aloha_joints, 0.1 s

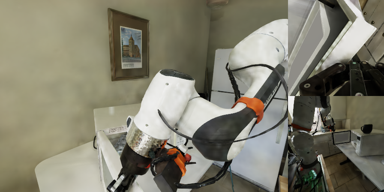R joints 18 23 36 -105 -33 145 58, 471 557 289, 31 25 -92, -27 95 17, 0. Camera 221 721 624, 67 -71 -23, -73 -68 -1
[0.314, 0.407, 0.624, -1.836, -0.581, 2.528, 1.004, 0.00]

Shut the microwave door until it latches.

[0.184, 0.053, 0.630, -2.228, -0.388, 2.603, 1.019, 0.00]
